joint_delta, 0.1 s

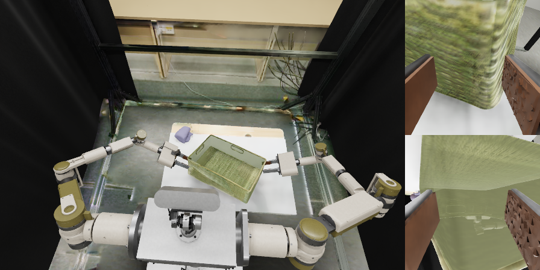R joints -28 28 -69 -22 -76 -97, 434 -370 137, -6 92 -39, -96 6 28, 51. L joints 25 52 -83 -145 50 76, 426 73 148, -18 -90 -40, -96 7 28, 51. Camera -102 -47 1304, 53 4 -85, 7 -100 0

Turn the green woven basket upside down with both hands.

R513500508510447605497 L458513514480566380497
